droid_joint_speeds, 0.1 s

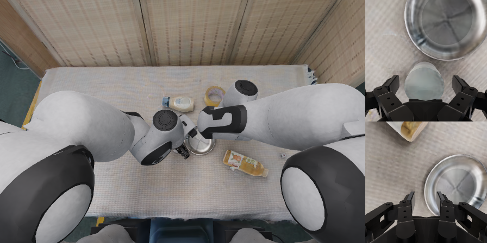R joints 0 17 12 -143 12 157 116, 444 -137 44, -7 14 -99, -33 93 15, 36. L joints -3 17 -21 -151 23 171 -43, 376 27 31, 5 -7 -100, -75 -67 1, 85. Camera 134 -5 879, 39 1 -92, 3 -100 0

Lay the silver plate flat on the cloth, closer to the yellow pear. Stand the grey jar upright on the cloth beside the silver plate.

[0.02, 0.07, -0.01, 0.01, -0.03, 0.07, 0.02, 0.58, -0.06, 0.04, 0.07, 0.02, 0.04, 0.03, -0.02, 0.00]
